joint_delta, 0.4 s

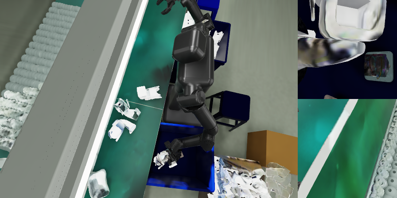R joints 29 -35 -75 -123 -9 50 92, 266 -556 614, 73 36 -58, 46 -89 2, 94. L joints 45 31 11 -84 -49 33 -34, -23 625 111, -9 47 -88, -82 -54 -20, 49. Camera 208 513 1602, 4 -29 -96, -99 -12 0

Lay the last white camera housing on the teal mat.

L678434734264494439387456
